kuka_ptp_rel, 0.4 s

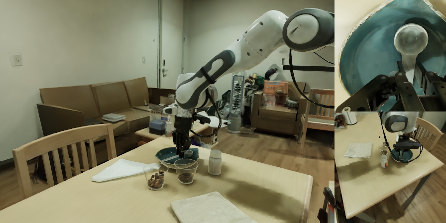R joints -5 40 -1 -96 9 136 -72, 681 -56 44, 2 9 -100, -87 49 3, 21. Camera 216 754 459, 54 -81 -24, -83 -56 2

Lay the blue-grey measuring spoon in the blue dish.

PTP_REL {A1 -0.06, A2 -0.05, A3 0.05, A4 -0.31, A5 -0.03, A6 0.46, A7 0.08}
GRIP(7.7)
